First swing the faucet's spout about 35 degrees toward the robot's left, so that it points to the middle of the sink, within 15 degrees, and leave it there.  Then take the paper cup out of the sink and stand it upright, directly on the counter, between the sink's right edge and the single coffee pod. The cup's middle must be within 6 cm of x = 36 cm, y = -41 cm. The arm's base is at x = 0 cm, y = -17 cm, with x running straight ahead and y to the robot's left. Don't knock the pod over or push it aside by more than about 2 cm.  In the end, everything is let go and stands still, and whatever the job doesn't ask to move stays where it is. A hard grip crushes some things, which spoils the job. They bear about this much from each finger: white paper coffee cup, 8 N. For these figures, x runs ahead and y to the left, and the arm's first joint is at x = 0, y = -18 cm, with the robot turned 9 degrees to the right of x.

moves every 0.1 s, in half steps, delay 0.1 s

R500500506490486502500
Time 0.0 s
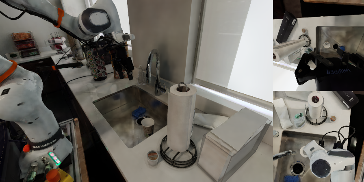C530 R481572399517597481442525578088e377472345

R501500511480474504500
R501500528473462506500
R504500544469456507500
R507498555466454507500
R510498560465454509500
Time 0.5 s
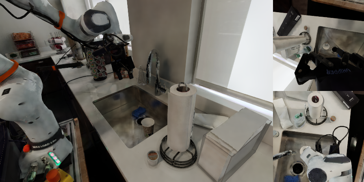C530 R480573403520595475430532563088e380471347

R513498560464454510500
R517498561464454510500
R521498560464454507500
R523500561464454507500
R526500561464454507500
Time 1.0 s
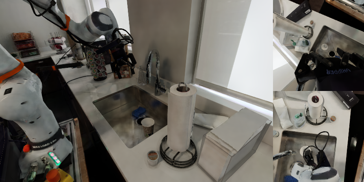C530 R481574413526589463414539533088e390470355

R527500560465454509500
R533502559465454509500
R537504558465456509500
R544506553464456507500
R546508550464456507500
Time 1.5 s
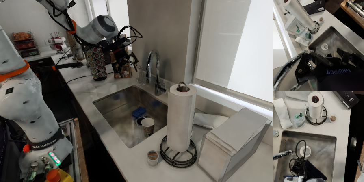C530 R486576424536581454408539495088e402471364

R553512543464456507500
R557512535464456507500
R562514524464456507500
R564512515464456507500
R565512505464456507500
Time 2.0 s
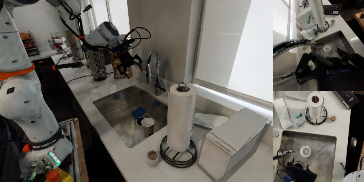C530 R495580430547573450413530461088e411474371

R566510498465456506500
R568510491465454506500
R567510485468454506500
R566514481469454507500
R563516476469452507500
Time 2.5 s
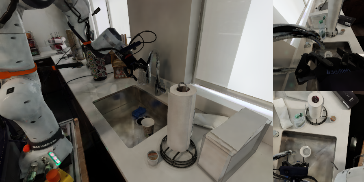C530 R506583428559563450427516434088e416476373

R550514478469452507460
R536510481469452507460
R519504488479464505460
R508498494489478503460
R504492496496488502460
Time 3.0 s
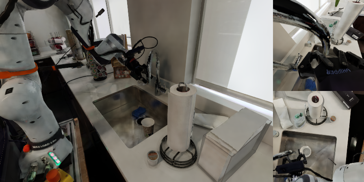C530 R512586426568558455444501417053e418477373

R504488496497492500464
R492488500500500500475
R479488502500510500485
R454486512500526500488
R430486523499540499488
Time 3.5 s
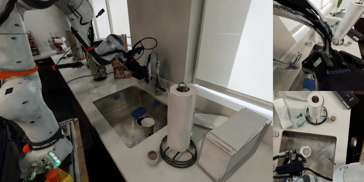C530 R511586427567559455445499417030e418477374

R415486534499550499488
R414484541498554496490
R417484547498556496490
R423484549497556494490
R441484538497544494490
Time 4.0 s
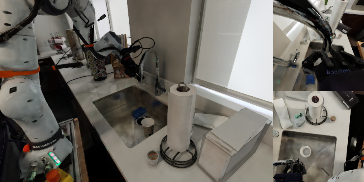C530 R498586434552559439425498434029e422482382

R448486537497540494490
R455486535498538496490
R456486533498536496490
R460486532498534496490
R469486526498528496490
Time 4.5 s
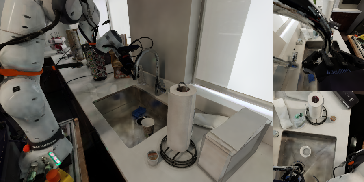C530 R491585440541558430415497447029e426488390

R473486521498524496490
R474486520498522496490
R476486521498522496490
R476486521498522496490
R478486518498520496490
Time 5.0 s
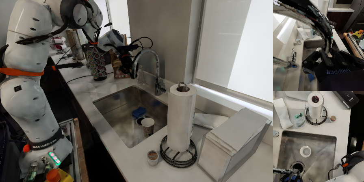C530 R488585443536558427411497454029e428491394

R480486517500518497540
R484486515500514497540
R486486512501512496540
R486490509500510497540
R486496504499510499539
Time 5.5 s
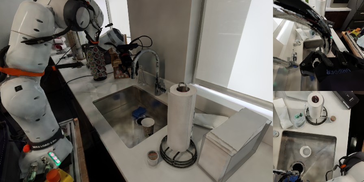C530 R487584445534558426409499458059e428493396

R487498502497508500529
R487498502497508500519
R490500505497506500509
R494500503
hold
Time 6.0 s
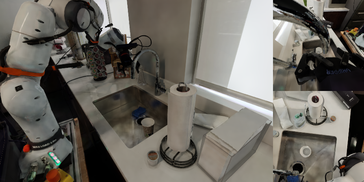C530 R486583445531557424408498460088e429494397

hold
hold
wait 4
R493510507
R490522518
R488550513499494499500
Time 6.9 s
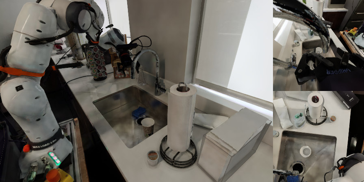C530 R485584446531557424408498461088e429495398

R489576509497488497500
R493598505495484493500
R501582501498484493500
R508584491497480492500
R511584485497478492500
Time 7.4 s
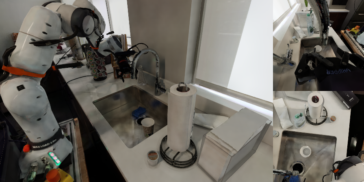C530 R482597447535554423410497457088e430499402

R513592480497474492500
R510574482498478493500
R510578480498476493500
R510582480498476493500
R512590475498474493500
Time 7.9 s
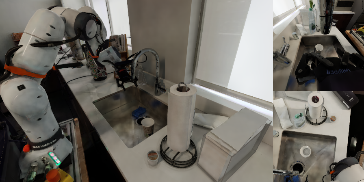C530 R483611443544549425414498448088e431503404

R508576480500478494500
R509580478500476494500
R509582478500476494500
R510590474498474493500
R508574480498478496500
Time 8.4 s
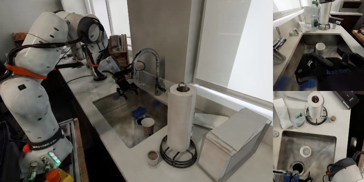C530 R484625439554545429420500440088e433507407

R506580478498476496500
R509584478498476496500
R510592474498474496500
R506578478500478497500
R506582478499478499500
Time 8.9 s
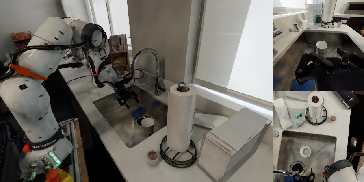C530 R486639433562540433427500432088e434514411

R509584478499476499500
R512588478499474499500
R506578481500478500500
R505574483501484501500
R504564487504488504500
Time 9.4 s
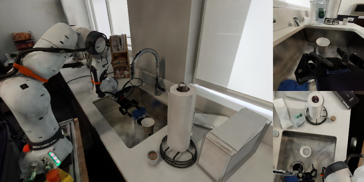C530 R488650429569535437433499426088e435521414

R507556493506490505500
R507552495506492505500
R507546498506494505500
R504544501506494505500
R503542503506494505500
